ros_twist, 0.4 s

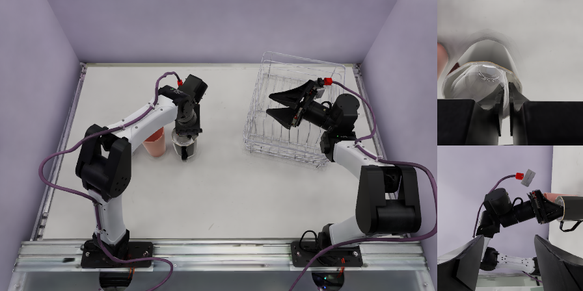R 361 -143 272, 56 83 0, -2 1 -100, 63. L 356 97 105, 33 -7 -94, 0 -100 7, 6. Camera -165 16 968, 49 -1 -87, 0 -100 1

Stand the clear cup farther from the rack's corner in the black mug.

right_twist: {linear: {x: 0.000, y: 0.000, z: 0.000}, angular: {x: 0.00, y: 0.00, z: 0.00}}
right_gripper: {position: 0.063}
left_twist: {linear: {x: 0.001, y: 0.002, z: -0.007}, angular: {x: 0.00, y: 0.00, z: 0.00}}
left_gripper: {position: 0.000}
